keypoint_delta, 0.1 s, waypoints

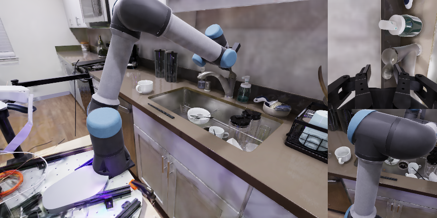R 404 195 986, 59 65 49, -49 76 -42, 43. Camera 426, 0 45 89, 100 0 0

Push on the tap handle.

R510491510503495502497502499
